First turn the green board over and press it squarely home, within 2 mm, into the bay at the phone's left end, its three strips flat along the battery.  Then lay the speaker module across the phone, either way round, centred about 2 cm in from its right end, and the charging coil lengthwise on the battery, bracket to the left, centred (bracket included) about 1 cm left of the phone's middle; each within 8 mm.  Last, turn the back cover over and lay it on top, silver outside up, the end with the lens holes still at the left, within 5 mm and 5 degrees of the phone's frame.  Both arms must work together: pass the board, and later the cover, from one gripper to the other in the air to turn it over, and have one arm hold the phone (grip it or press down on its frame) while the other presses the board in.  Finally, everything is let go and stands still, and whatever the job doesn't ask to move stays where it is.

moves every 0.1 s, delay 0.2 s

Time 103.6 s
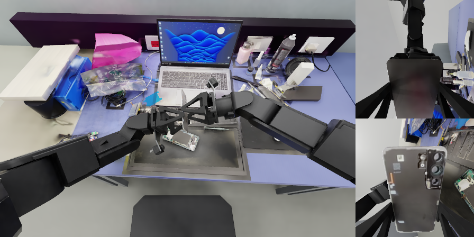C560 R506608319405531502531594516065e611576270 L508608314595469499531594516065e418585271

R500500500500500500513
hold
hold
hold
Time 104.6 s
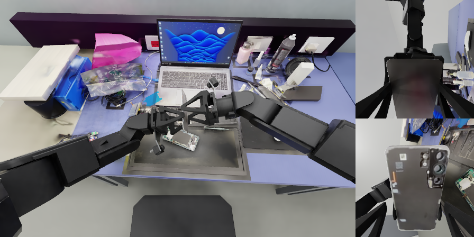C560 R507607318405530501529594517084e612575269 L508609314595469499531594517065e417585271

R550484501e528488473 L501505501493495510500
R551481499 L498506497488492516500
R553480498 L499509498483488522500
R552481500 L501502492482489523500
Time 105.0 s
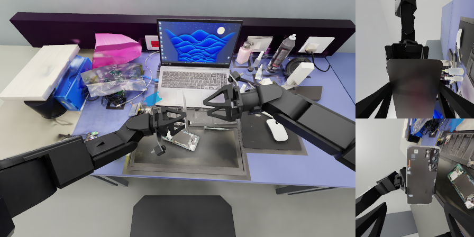C560 R524601318404530501529594517084e622569262 L509612315598481509519598509065e413583270

R547484499e519488474 L505498493483489523500
R531490498e510499478 L508495493483489522500
R519495499 L508497493482489522500
R508498498 L508498494482488523500
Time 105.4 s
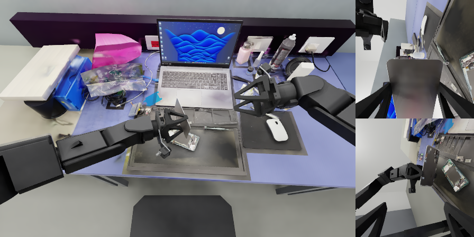C560 R543593318405530501530594517084e631562255 L507621315592525530481596478065e402574270

R505499499 L508499497482488523500
R504500499e497509491 L512498499482489522500
R503500499e496512490 L514497504483488522500
L511499509484486523500e542515520
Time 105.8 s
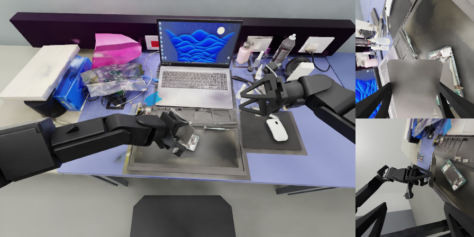C560 R546593318405530501530594517084e632563252 L506627312566568531455569443065e405570277

R497501498 L508505511483485524500e548517518
R500502498 L505511511482483524500
R501502498e495511493 L502516509481484526500
R501502499e494513492 L500517512485486521500
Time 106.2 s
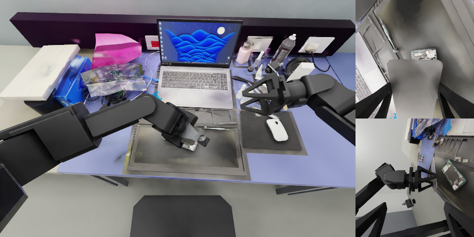C560 R546592319404530502529594517084e631565250 L509628310531593518449532420065e421575285

R498497501 L500521513490489517500
R500498501 L497527503492493511500e520489515
R502498501 L496530504496497506500e512490511
R502499501e495510494 L494519507500500504500
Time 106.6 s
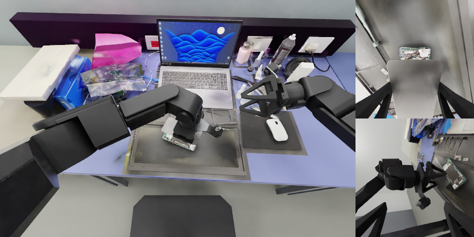C560 R546593318404530501529594516084e629568249 L511635311504600501459503409065e436576291

Re494511493 L497513505
R497499500 L500507501
R499501498 L500503501e502496503
Le501496503
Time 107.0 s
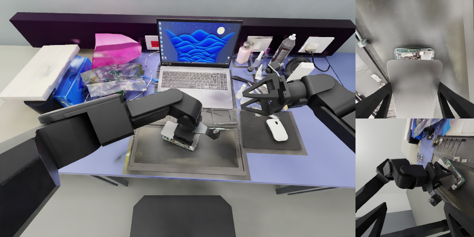C560 R546592318405530502530594517084e628570248 L509642312500600500461500408065e438574293

L499501502
L499498504
L499499504
L500499503
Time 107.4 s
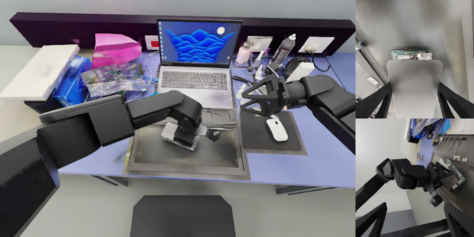C560 R546593318405530502530594516084e628570248 L509643311500600499460499408065e439574293

hold
hold
hold
hold
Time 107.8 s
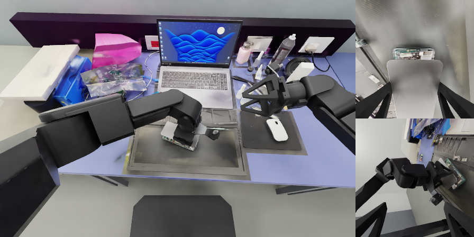C560 R546593318405530502530594517084e628571247 L509643312500600500460500408065e439573294

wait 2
L501503500
L501506500
L501510500
L500513499
L499514498
L499514497
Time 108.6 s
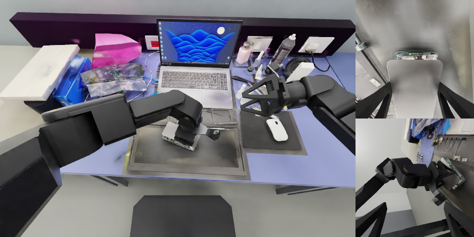C560 R546593318405530502530594517084e628571247 L510645313500600500461500408065e440574294

L499513495
L499511494
L499508494
L498505495
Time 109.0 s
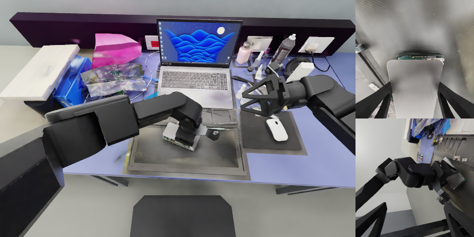C560 R546593318405530502530594517084e628571247 L511648314500600500461501408065e442574294

L499504495
L499504495
L499504495
L499504495
L499503495
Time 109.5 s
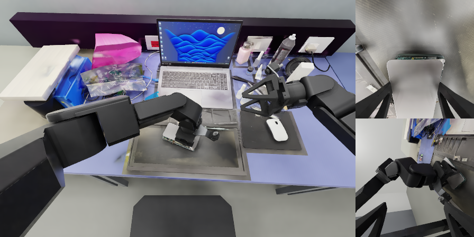C560 R546593318405530502530594517084e628571247 L510649314500600500461500408065e442574294

L499502497
hold
hold
hold
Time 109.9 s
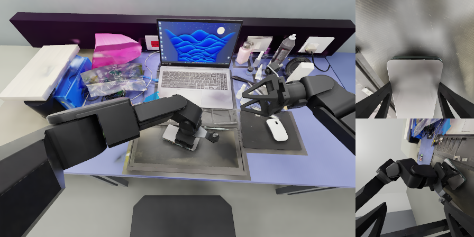C560 R546593318405530502530594517084e628571247 L510650313500600500461500408065e442575293

hold
hold
L499500499
L498501499
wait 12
L500499500500500500516
L500499500500500500516
